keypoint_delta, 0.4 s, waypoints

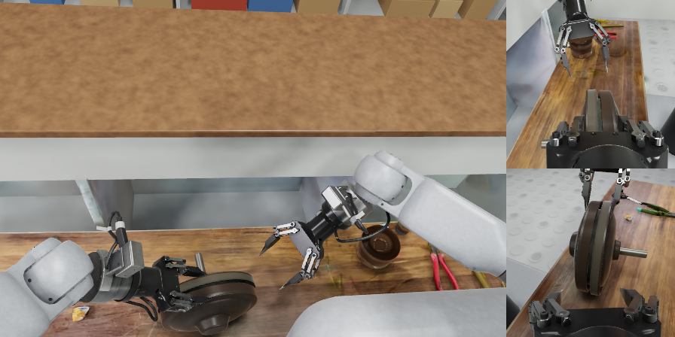R 120 835 338, -61 70 -36, -51 0 86, 82. L -12 797 282, 72 66 19, 25 0 -97, 45. Camera 996, 8 81 58, 100 -10 0

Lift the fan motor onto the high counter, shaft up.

R453557470498501504502500495 L498501501488502544511502457
